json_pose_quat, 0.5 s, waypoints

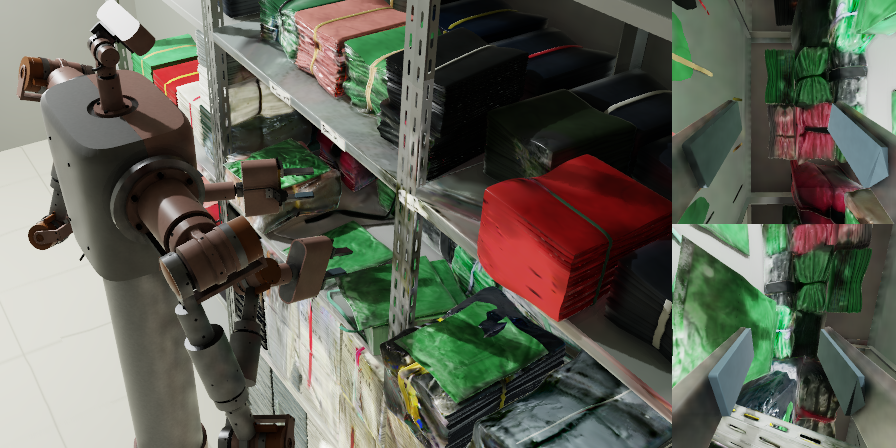R 416 -123 227, 93 19 -33, 33 2 94, 45. L 465 107 293, 93 -37 0, 0 1 -100, 61. Camera -386 -1361 1378, 44 69 -58, 84 -54 0
{"right": {"position": [0.416, -0.123, 0.227], "rotation": [0.357, 0.530, 0.620, 0.455], "gripper": 0.045}, "left": {"position": [0.465, 0.107, 0.293], "rotation": [0.397, -0.395, 0.589, -0.583], "gripper": 0.061}}

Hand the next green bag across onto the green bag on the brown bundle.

{"right": {"position": [0.407, -0.131, 0.196], "rotation": [0.347, 0.513, 0.614, 0.489]}, "left": {"position": [0.465, 0.105, 0.296], "rotation": [0.396, -0.394, 0.589, -0.584], "gripper": 0.060}}
